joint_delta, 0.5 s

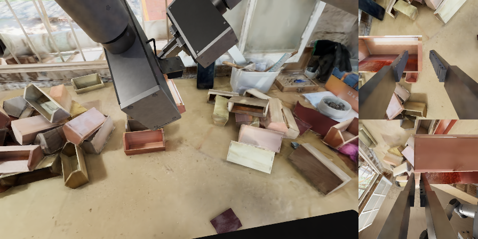R joints 27 77 -3 -58 142 68 112, 523 -1 266, 5 76 -65, -91 -24 -34, 6. L joints -63 95 5 -86 -129 68 -11, 415 -27 235, 41 -31 -86, -91 -22 -35, 33. Torso joints 648. Base. Head -9 43. Camera 143 -7 446, 73 -10 -68, -15 -99 -1

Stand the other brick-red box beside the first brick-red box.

R500500500500500500500494 L508506509493509485495501 B500500500 E501500
